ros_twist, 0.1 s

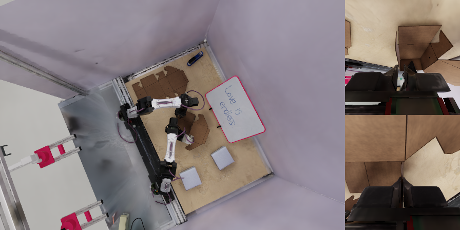R 281 -6 39, 37 -43 -82, -75 -66 0, 3. L 333 125 95, -14 -18 -97, 65 -76 4, 18. Camera 236 43 1490, 4 8 -100, 89 -45 0

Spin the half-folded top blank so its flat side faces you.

right_twist: {linear: {x: 0.000, y: 0.000, z: 0.000}, angular: {x: 0.00, y: 0.00, z: 0.00}}
right_gripper: {position: 0.000}
left_twist: {linear: {x: -0.021, y: 0.131, z: 0.038}, angular: {x: 0.26, y: -0.26, z: -0.33}}
left_gripper: {position: 0.017}
